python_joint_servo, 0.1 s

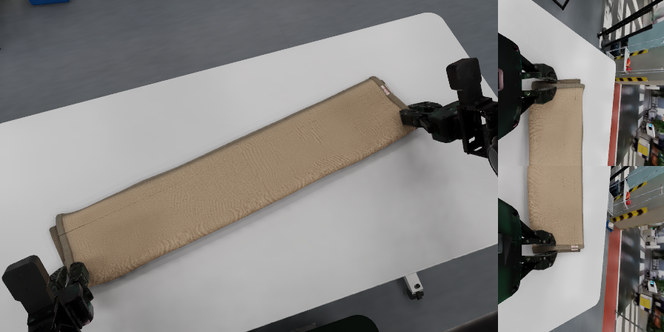R joints -14 -32 0 -79 -18 41 20, 563 -423 17, 70 12 -70, 17 -99 0, 9. L joints 15 20 9 -117 35 50 16, 432 355 16, 71 10 -70, 15 -99 1, 9. Camera 150 83 858, 42 -13 -90, -30 -95 0
right.servo_j([-0.241, -0.551, 0.007, -1.375, -0.313, 0.714, 0.354])
right.gripper.move(0.009)
left.servo_j([0.264, 0.357, 0.159, -2.036, 0.605, 0.873, 0.284])
left.gripper.move(0.009)

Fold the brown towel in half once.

right.servo_j([-0.241, -0.554, 0.003, -1.370, -0.313, 0.710, 0.359])
right.gripper.move(0.000)
left.servo_j([0.260, 0.356, 0.161, -2.033, 0.605, 0.884, 0.295])
left.gripper.move(0.000)
